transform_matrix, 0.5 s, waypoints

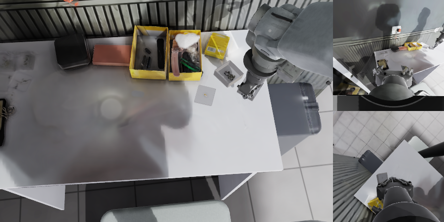R 472 -244 50, 1 0 -100, -70 71 0, 5. L 297 449 200, 75 -32 -58, -38 -93 2, 89. Camera 112 4 915, 36 -3 -93, -9 -100 0
right matrix: -0.714 -0.700 0.006 0.472 -0.700 0.714 0.001 -0.244 -0.006 -0.004 -1.000 0.050; gripper: 0.005
left matrix: 0.545 -0.379 0.748 0.297 -0.206 -0.925 -0.319 0.449 0.813 0.020 -0.582 0.200; gripper: 0.089

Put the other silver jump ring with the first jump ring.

right matrix: -0.717 -0.697 0.003 0.496 -0.697 0.717 0.001 -0.261 -0.003 -0.001 -1.000 0.052; gripper: 0.000
